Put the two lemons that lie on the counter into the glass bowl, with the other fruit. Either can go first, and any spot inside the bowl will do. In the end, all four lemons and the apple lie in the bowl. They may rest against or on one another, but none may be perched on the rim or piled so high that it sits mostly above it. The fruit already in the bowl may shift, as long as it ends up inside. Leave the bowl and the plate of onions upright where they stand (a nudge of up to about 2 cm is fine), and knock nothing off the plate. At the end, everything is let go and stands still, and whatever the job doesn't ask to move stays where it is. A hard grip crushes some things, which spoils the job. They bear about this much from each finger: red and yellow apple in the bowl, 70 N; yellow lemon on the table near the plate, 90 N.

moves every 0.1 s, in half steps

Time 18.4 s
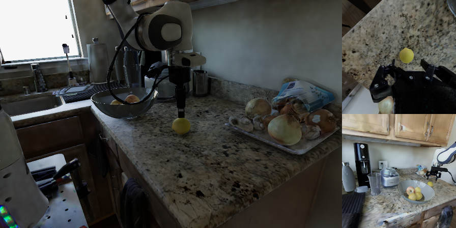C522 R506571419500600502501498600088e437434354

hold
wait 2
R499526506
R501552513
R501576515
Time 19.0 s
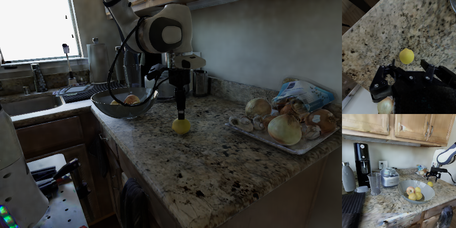C522 R505574419500600502500498600088e439436355

R503590515
R504582511
R504566509
R504540509502504500460
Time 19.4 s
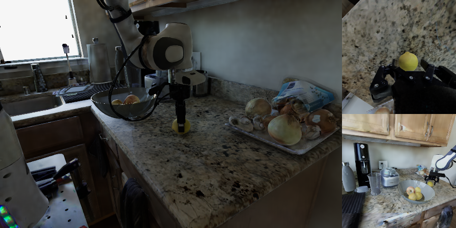C522 R505586420500600501500499600087e446440359

R505518507502502500460
R505504507500502498460
R505498505500502498460
R503496505500502498460
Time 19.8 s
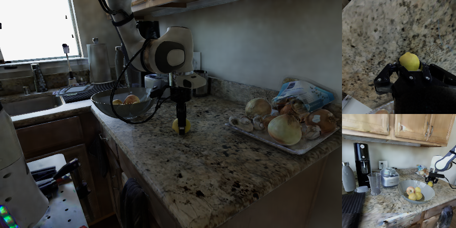C522 R506588421499600502500498600057e448441360

R500498502500504498460
R497472503500500498460
R494446507500498500460
R475412529500492500490
